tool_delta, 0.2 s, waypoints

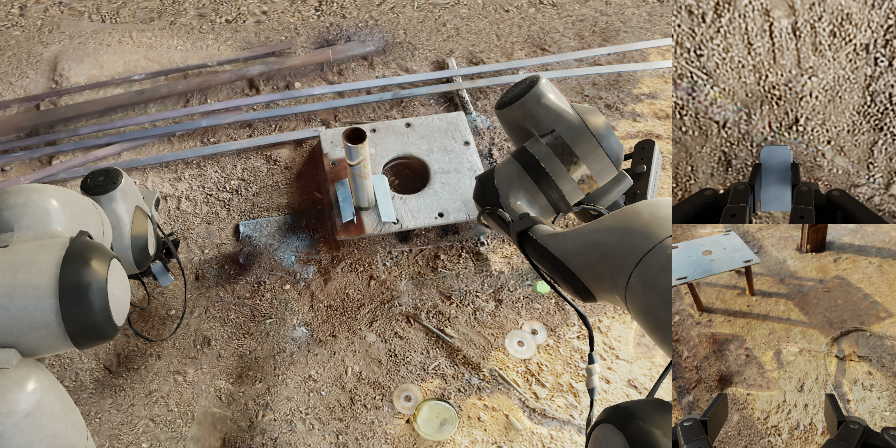R 469 787 392, 67 66 -34, -40 -6 -92, 81. L -385 1113 507, -1 100 0, 78 1 63, 28. Camera 1128, 0 87 49, 100 0 0

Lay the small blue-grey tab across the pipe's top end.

R500500500500500500500 L495502481501500502473
